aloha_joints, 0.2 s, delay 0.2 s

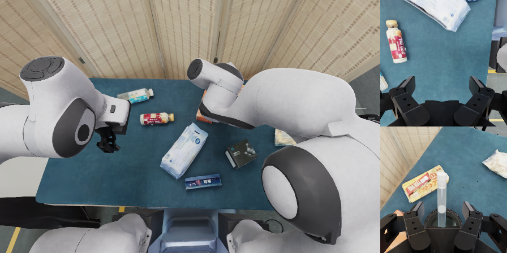R joints 3 20 15 -117 -57 126 75, 608 -182 164, 27 -56 -79, -90 -43 0, 62. L joints 0 -41 0 -153 -1 112 45, 328 244 310, 0 -1 -100, -100 0 0, 85. Camera 135 -14 865, 39 3 -92, 5 -100 -2
[-0.006, -0.717, -0.004, -2.675, -0.015, 1.955, 0.784, 1.00, 0.052, 0.349, 0.259, -2.037, -0.993, 2.203, 1.315, 0.73]

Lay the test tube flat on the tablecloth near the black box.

[-0.006, -0.717, -0.004, -2.675, -0.015, 1.955, 0.784, 1.00, 0.048, 0.443, 0.216, -1.988, -1.028, 2.239, 1.351, 0.59]
